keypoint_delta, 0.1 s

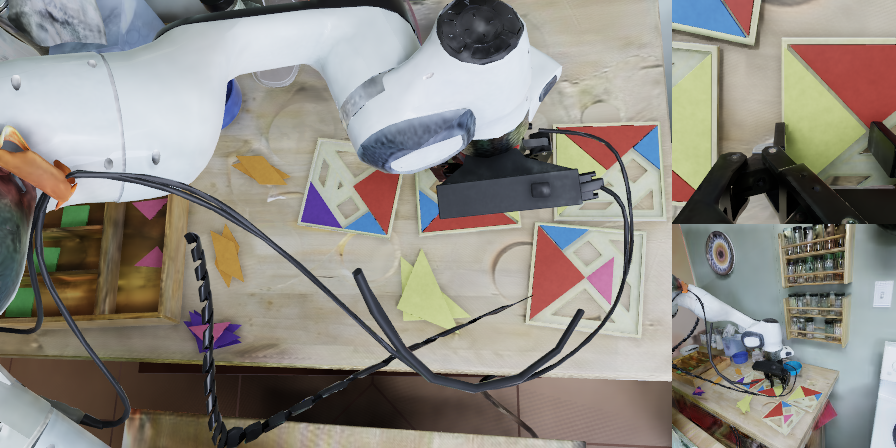R 5 842 318, 0 100 0, -100 0 -3, 63. Camera 856, -22 93 30, 97 23 0

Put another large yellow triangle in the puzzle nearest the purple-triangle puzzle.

R493501499504499499495499500
